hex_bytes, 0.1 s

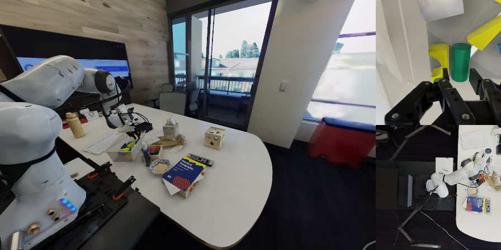R -480 601 970, 18 97 14, -98 17 3, 36. Camera 655, 0 44 90, 100 1 0

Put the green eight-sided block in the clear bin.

7ED7BC6DD7E08528F1930
